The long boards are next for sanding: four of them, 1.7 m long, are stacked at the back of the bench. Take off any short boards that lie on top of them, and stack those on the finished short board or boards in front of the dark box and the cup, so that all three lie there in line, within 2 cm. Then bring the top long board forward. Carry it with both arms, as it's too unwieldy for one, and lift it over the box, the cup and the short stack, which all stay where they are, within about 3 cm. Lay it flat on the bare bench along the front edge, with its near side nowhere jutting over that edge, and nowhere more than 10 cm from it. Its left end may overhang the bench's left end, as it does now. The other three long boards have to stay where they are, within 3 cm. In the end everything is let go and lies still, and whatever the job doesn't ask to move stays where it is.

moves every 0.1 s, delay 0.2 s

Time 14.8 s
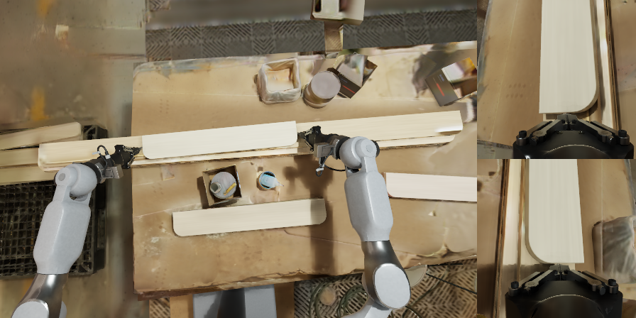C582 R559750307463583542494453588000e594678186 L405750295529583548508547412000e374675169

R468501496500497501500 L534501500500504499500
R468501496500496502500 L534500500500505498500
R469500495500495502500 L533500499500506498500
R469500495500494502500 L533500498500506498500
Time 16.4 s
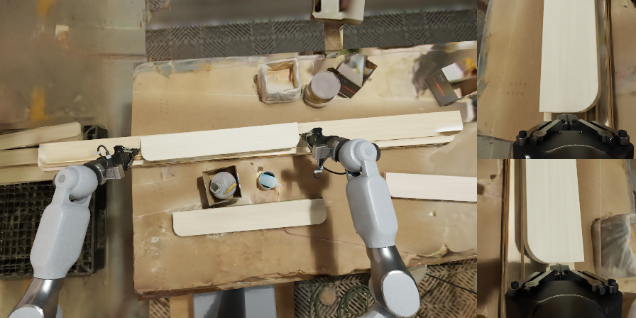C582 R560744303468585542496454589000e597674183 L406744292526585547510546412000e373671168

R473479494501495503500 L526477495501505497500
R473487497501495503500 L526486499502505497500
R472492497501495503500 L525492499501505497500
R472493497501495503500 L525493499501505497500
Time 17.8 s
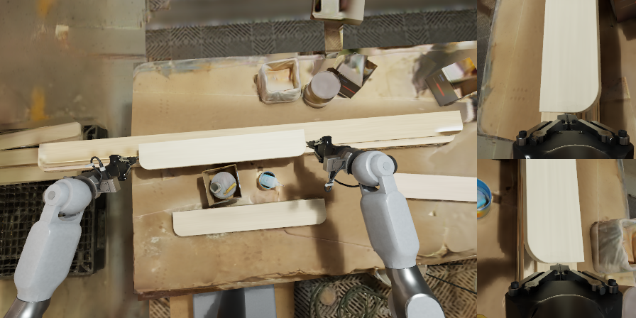C582 R564734291466584543497454588000e608670170 L410734280526584548511547412000e366667157

R500494442501494502500 L541495440500506498500
R500495441500495502500 L540495440501505499500
R501495442500495501500 L539495440501505499500
R503495443501495501500 L539495439501505499500
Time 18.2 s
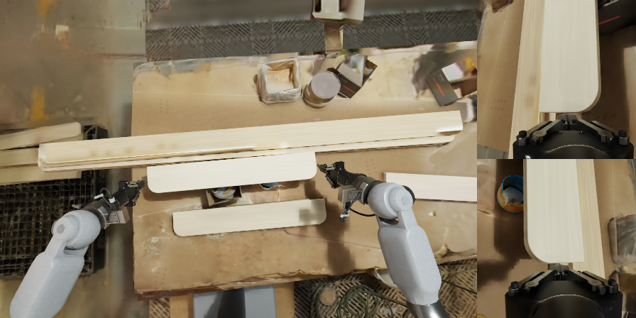C582 R572734270466584542496454588000e621672150 L418734259527584547511546412000e358669142

R504495443501496502500 L537495439501505499500
R505494444501496502500 L536495439501505499500
R504498447501495501500 L533499442502504499500
R504503449501496501500 L532504444502504499500
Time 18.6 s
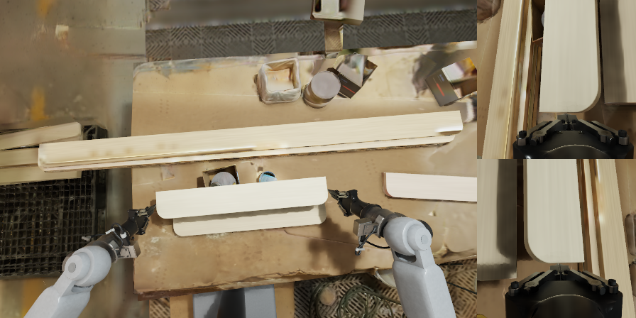C582 R581734247465584542496454589000e627678128 L427734236528584547510546412000e353671127

R498518465501496501500 L526519460501504499500
R493530481501496501500 L520531476500504499500
R487537490499496502500 L513539486499504499500
R486537495499497502500 L512539490499504499500
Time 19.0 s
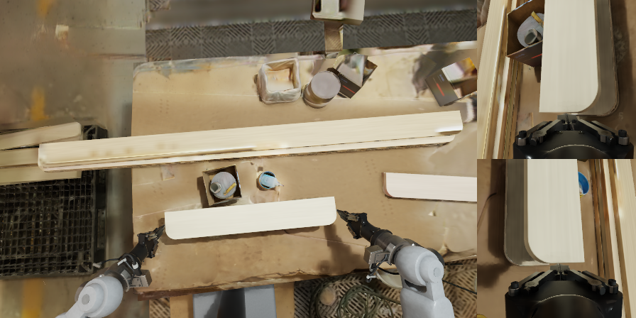C582 R588739231466583543495453588000e628683110 L434739220528583549510548413000e352675116

R485533498500497502500 L512536493499503499500
R486532498500496501500 L512534494499503499500
R486525499500496501500 L512526495500504499500
R485518499499497502500 L512519495500504499500
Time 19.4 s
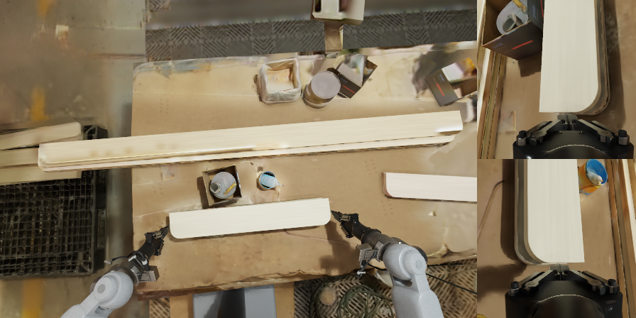C582 R588754230465583543495453588000e628682109 L434754219528583548510548413000e352677117

R486508499500497502500 L513509496500503498500
R486501499500497502500 L513502496500503498500
R486500497500497502500 L512499495499503498500
R486500497500497502500 L512499495499504499500
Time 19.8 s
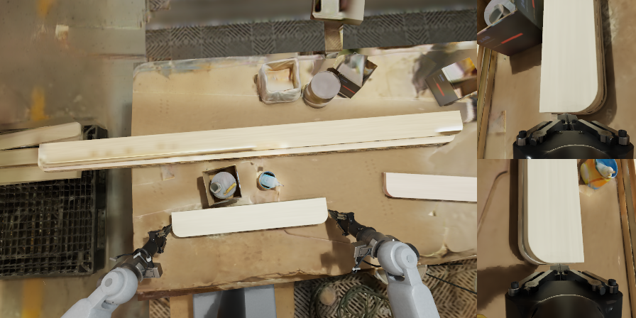C582 R588760230465584543495453588000e628682110 L434760219528583548509548413000e352677119

R486500497500497502500 L512499495500504499500
R486500497499497502500 L513499495500503498500
R486500497499497502500 L513499495500503498500
R486500497500497502500 L512499494500503498500
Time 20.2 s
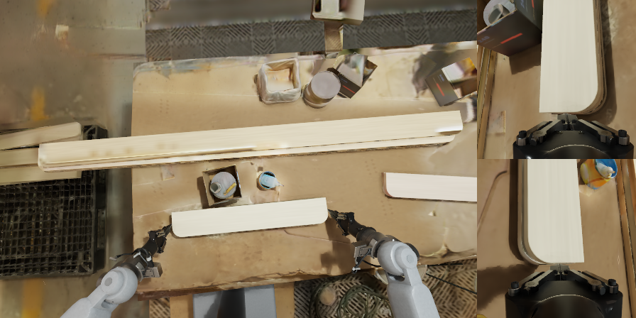C582 R588760231465583543495453588000e628682110 L434760219528583548509547412000e352677119

R486500497500497502500 L512499494500503498500
R486500497500496501500 L512499494500503498500
R486500497499496501500 L512499494500503499500
R486500497499497502500 L512499494500503499500
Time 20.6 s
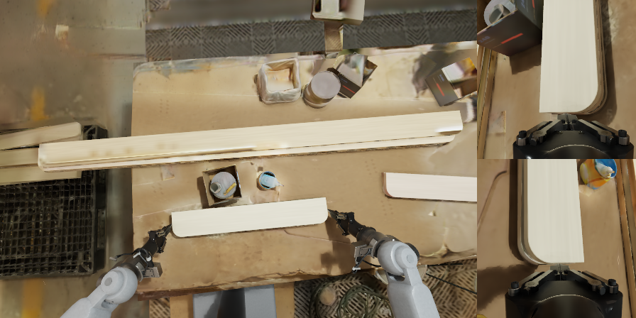C582 R588760231465583543495453588000e628682110 L434760219528583548509548413000e352677119

R486500497500497502500 L513499494500503499500
R486500497500497502500 L513499495500503498500
R486500496500497502500 L513499495500503498500
R486500496499497502500 L512499494500504498500
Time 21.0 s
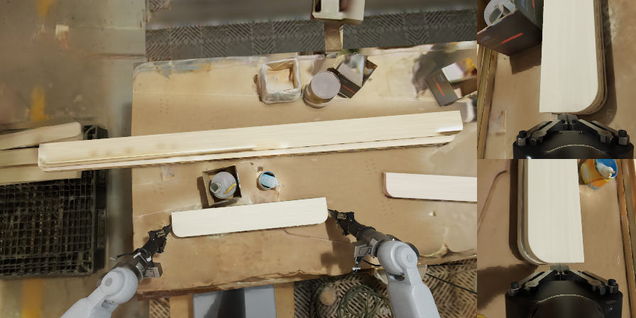C582 R588760231465583543494453588000e628682111 L434760219527583548509548413000e352677119

R486500496499497502500 L512499494499504498500
R486500496499497502500 L512499494499503499500
R486500496499497502500 L512499494500503499500
R486500496499497502500 L512499494500503498500
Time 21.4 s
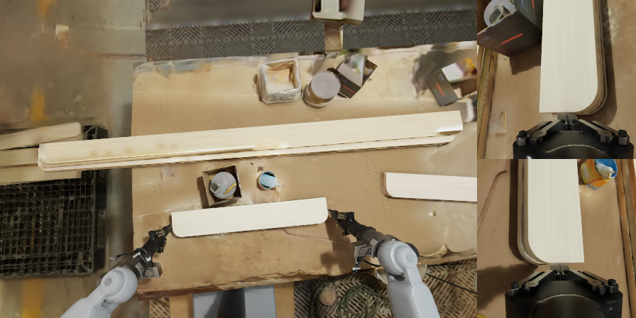C582 R588760231465583543495453588000e628682111 L434760219528583548509548413000e352677119

R486500496500497502500 L512499494500503498500
R486500496500497502500 L512499494500503498500
R486500496499497501500 L512499494500503499500
R486500496499497501500 L512499494499503499500
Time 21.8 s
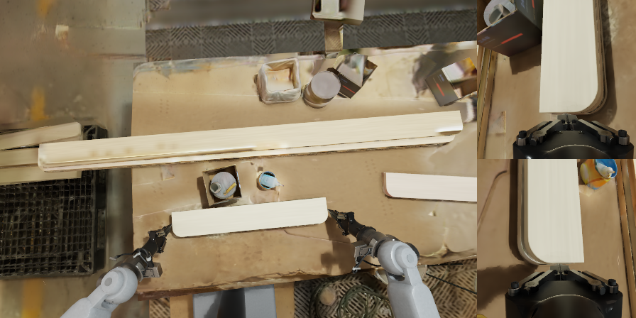C582 R588760231465583543495452588000e628682110 L434760219528583548509548413000e352677119

R486500497499497502500 L512499494499503499500
R486500497500497502500 L512499494500503498500
R486500496500497502500 L512499494500503498500
R486500496500497502500 L512499494500503498500
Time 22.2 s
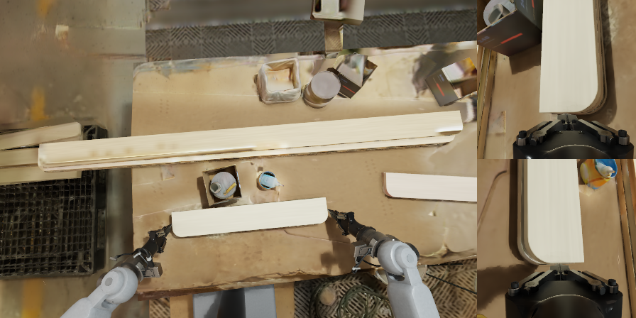C582 R588760231465583543495453588000e628682111 L434760219528583548509548413000e352677119

R486500496499496501500 L512499494500503498500
R486500496499496501500 L512499494500503498500
R486500497500496502500 L512499494499503499500
R486500497500497502500 L512499494499503499500
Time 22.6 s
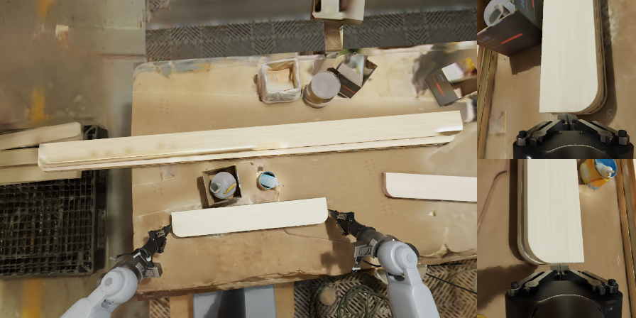C582 R588760231465583543495453588000e628682110 L434760219528583548509548413000e352677119

R486500497499497502500 L512499494500503498500
R486500496499497502500 L512499494500503498500
R486500496500497502500 L512499494500503498500
R486500497500497502500 L512499494499503499500
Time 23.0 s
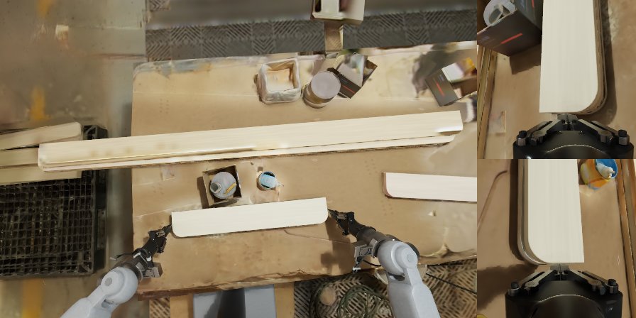C582 R588760231465583543494453588000e628682111 L434760219528583548509548413000e352677119

R486500497499497501500 L512499494499503499500
R486500496499497501500 L512499494500503498500
R486499496500497502500 L512499494500503498500
R486499497500497502500 L512499494500503498500
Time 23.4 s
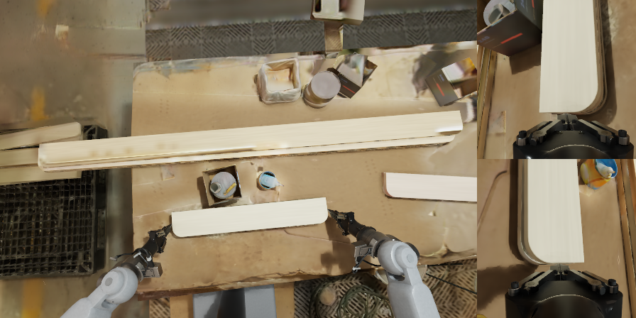C582 R588760231465583543495453588000e628682111 L434760219528583548509548413000e352677119

R486500497500497502500 L512499494500503499500
R486500497500497501500 L512499494499503499500
R486500497500497501500 L512499494499503498500
R486500497499497502500 L512499495500503498500
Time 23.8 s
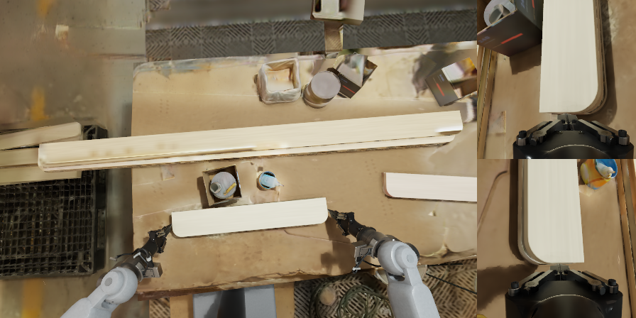C582 R588760231465583543495453588000e628682110 L434760219528583548509548413000e352677119

R486499497499497502500 L512499495500503498500
R486499497500497502500 L512499494500503498500
R486500497500497502500 L512499494500503498500
R486500497500497502500 L512499494500503499500
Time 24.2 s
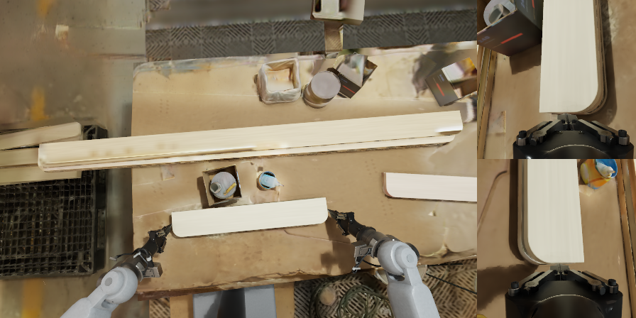C582 R588760231465584543495453588000e628682110 L434761219528583548509548413000e352677119

R486499497500496501500 L512499494500503499500
R486499497500496501500 L512499494500503498500
R486500497499497502500 L512499495500503498500
R486500497499497502500 L512499495499503499500
R494500499500497502500 L505499498499503499500
R502500500500497502500 L498500501500503498500
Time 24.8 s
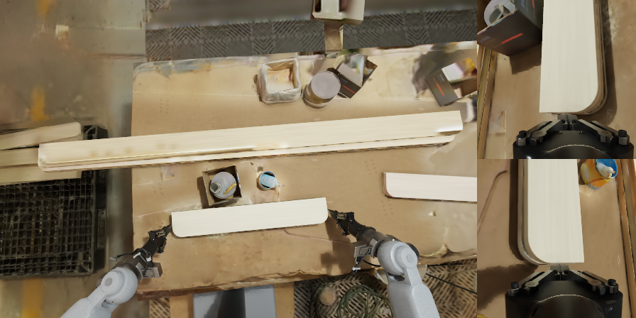C582 R588760231465583543495453588000e628682111 L434761219528583548509548413000e352677119

R508492503 L492492503
R514485506 L486485505
R514467510 L484466508
R510455510 L486453507
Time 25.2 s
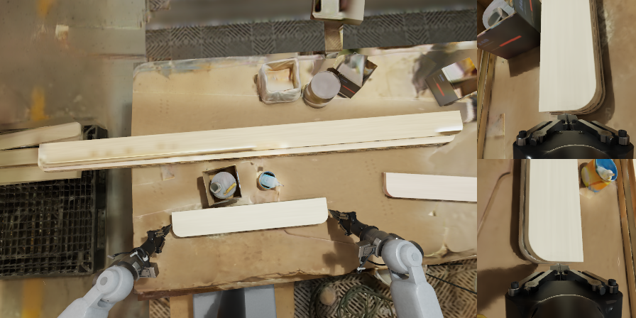C582 R589758231462583541493453588000e628681111 L433759219531583546507546412000e352677117

R503450521501501498500 L488447517502499501500
R500453529501501497500 L488449526
R490469543502502496500 L492466545502498503500
R486486554502504495500 L493483560501497505500
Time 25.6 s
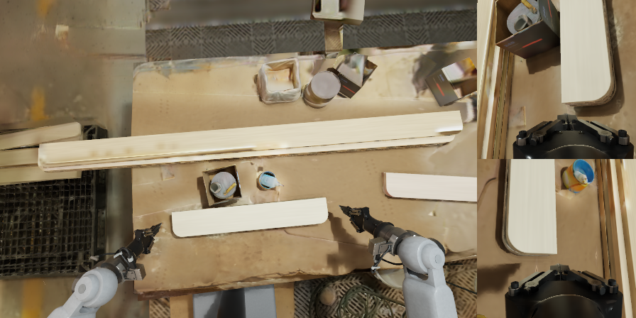C582 R593744235464584541493454588000e628682114 L428745221530584546507546411000e351677114

R481499558501503494500 L496496564500498506500
R482504558500504493500 L495500566500497506500
R483506557500504493500 L495504566500497505500
R482505558500504493500 L494505566500497505500
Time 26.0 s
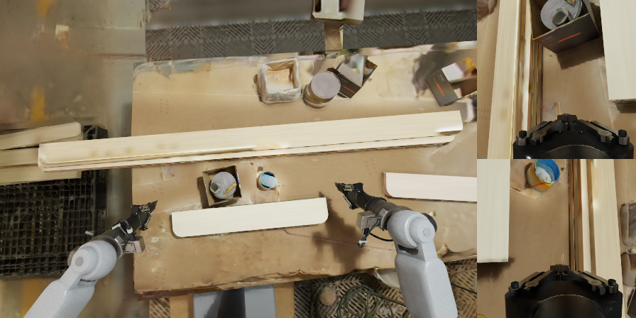C582 R586735259472585545494452587000e625675137 L427736245524585547506548412000e356669136

R484506559500505493500 L493505566500496506500e531485553
R483506560501505493500 L494504566500496506500e536486552
R484507559501505493500 L493503566500497506500
R485507558500505493500 L492504565500497505500
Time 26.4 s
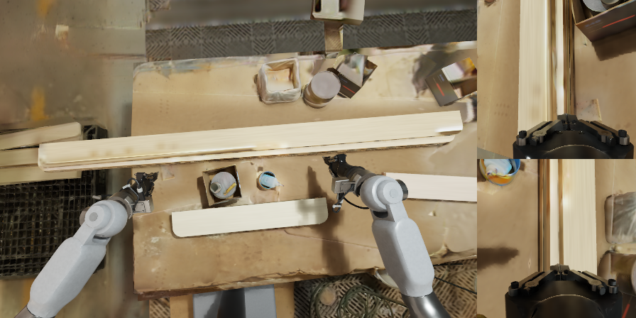C582 R577736283483587547494452587000e615670161 L426737272516586548505548412000e368664158

R490511554500504495500 L491511559500497504500
R495515550501503496500 L491515554500497503500
R502520544500503498500 L490520546500497502500
R503522540 L490522541
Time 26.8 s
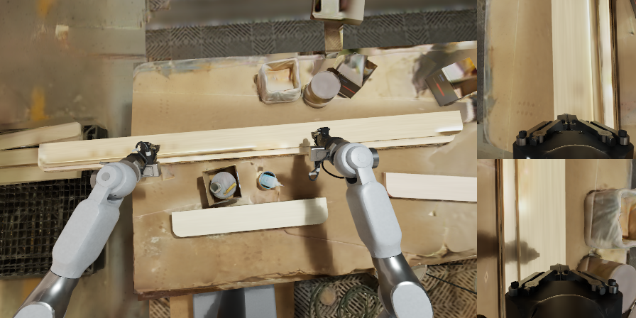C582 R569739306492587548494451587000e597669182 L426739297510587549504549413000e384664176

R506519532 L490520532
R507515526 L492516526
R506507514 L494508514
R506504504 L496503505
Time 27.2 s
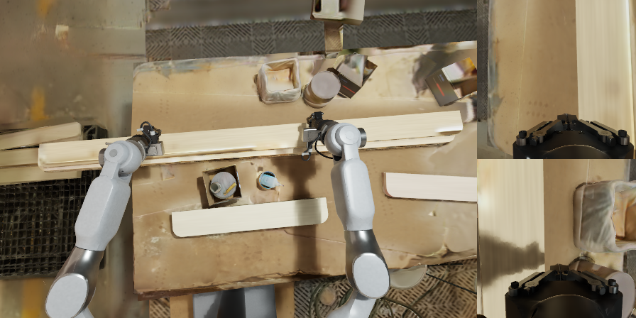C582 R568746321493587548494451587000e580674194 L425746312508587549505549413000e397670186

R505501500 L497501501
R501502499
R500502499
R500502499
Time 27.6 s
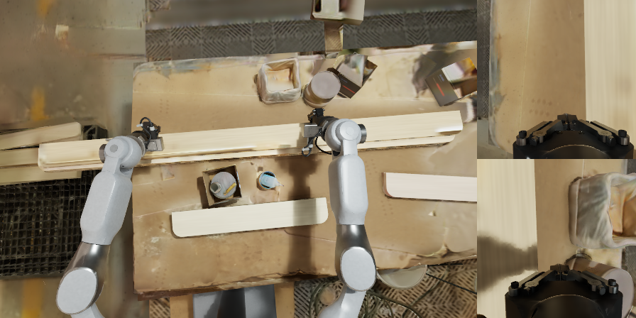C582 R570747324494587549495451587000e574676197 L424747314508587549506549413000e401671189

hold
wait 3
R500509500 L500509500
R500518500 L500518500
R500525499 L500525499
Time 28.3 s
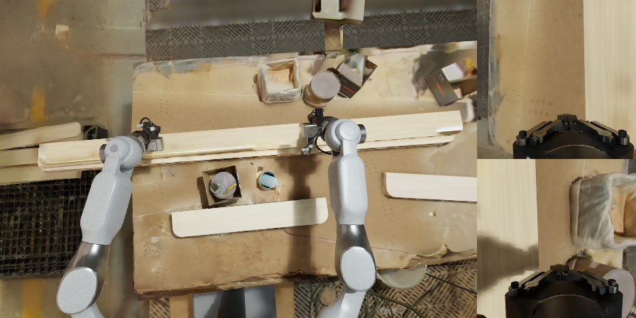C582 R570748323494587548495451587000e574677197 L424748314508587549506549413000e401672189

R500525498 L500525499
R500516492 L500517493
R502507487 L500508487
R500500486 L499501484
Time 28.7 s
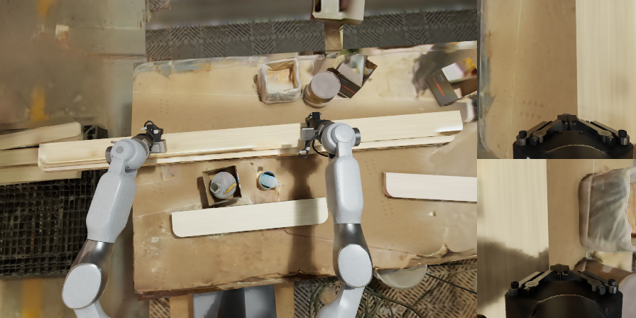C582 R570757322494587548495452587000e576680196 L424757314508587549506549413000e400675189

R499502483 L500500483
R499504481 L501501483
R500505481 L502502482
R500506481 L502503481
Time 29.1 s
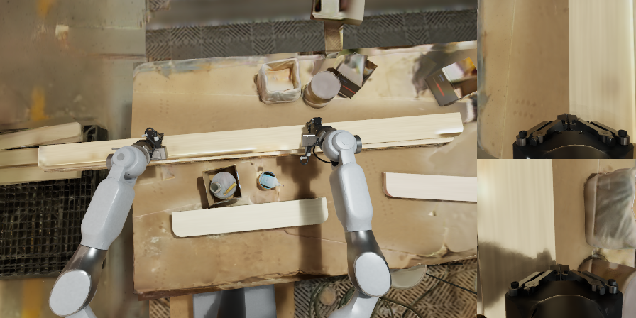C582 R570756318493587550496450587000e585678191 L424757309508586550506550413000e394674185

R500506480 L502504480
R500507480 L502505480
R501508480 L502506480
R500508485 L501507485
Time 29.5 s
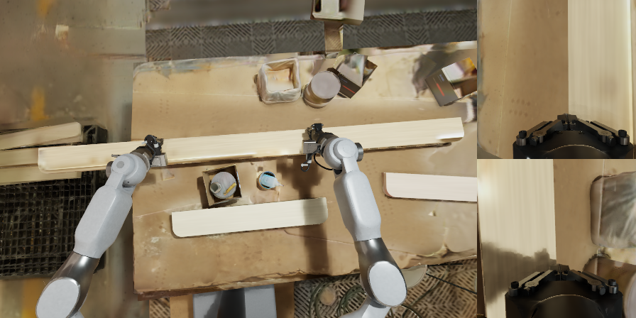C582 R570755312493586550496450586000e592677187 L424756303508586551506550414000e389673182

R500509490 L501507490
R500506500 L500504500
R499502507 L500500507
R500492509 L499491509
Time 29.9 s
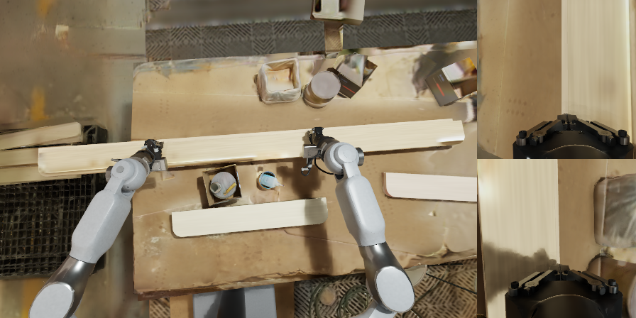C582 R570755310493586550496450586000e595676185 L425756301508586551506550414000e387672180

R502481510 L498480510
R503474507 L497474507
R500475504 L499474504
R500485502 L500484502
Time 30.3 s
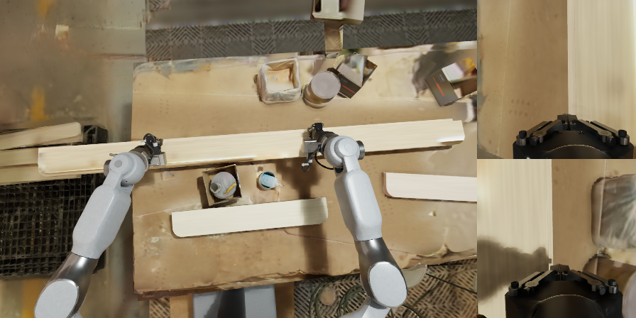C582 R570752312494588548495452588000e591675187 L424752303508587549506548413000e390671182

R500493501 L500492501
L500498500
L500498500
R500498501 L499498501
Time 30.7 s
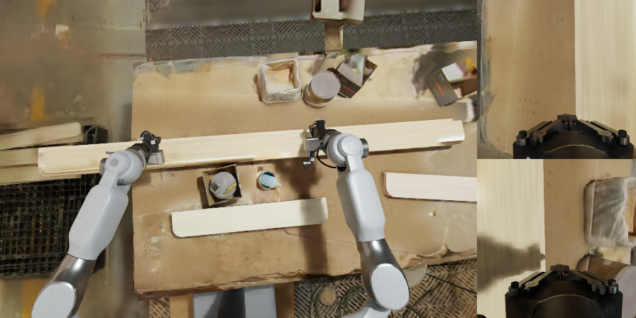C582 R570747313494587548495452587000e591673187 L424748304508587549506549413000e390668182

R500498501 L499498501
L499498501
L499498500
hold
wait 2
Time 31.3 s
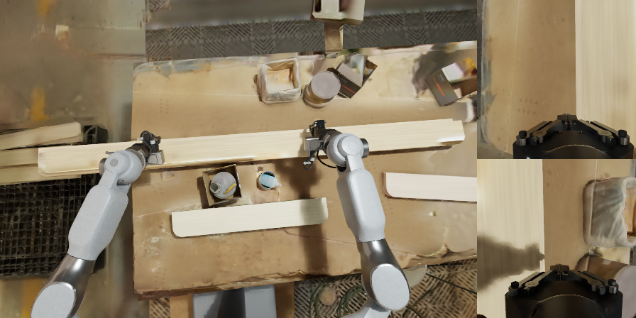C582 R570747313494587548495452587000e591673187 L424747304508587549506549413000e390668182

hold
R500510500 L501510501
R500521501 L500520502
R501530499 L501529500
R501530497 L501530499499501501500
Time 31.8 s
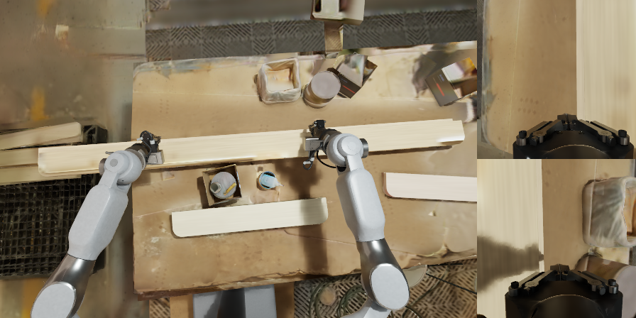C582 R570748313494587549495451587000e591673187 L424749304508587550506549413000e390669182

R501518491 L501520492
R501508485 L500510486
R501502483 L500503484
R500504481 L501502483
